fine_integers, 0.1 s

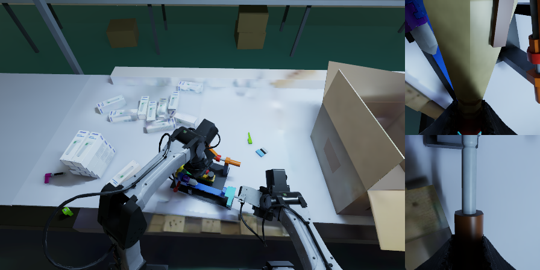R 245 -198 89, 33 14 -93, 92 -29 28, 20. L 331 7 181, 17 -18 -97, 75 -61 24, 20. Camera -53 -8 872, 62 3 -78, 4 -100 -1
24506,-19811,8935,23963,18168,5452,1990,33131,695,18096,26219,12432,1070,2024

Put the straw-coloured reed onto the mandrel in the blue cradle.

24507,-19822,8933,23971,18172,5465,0,31405,-1340,14981,25240,14976,-51,0
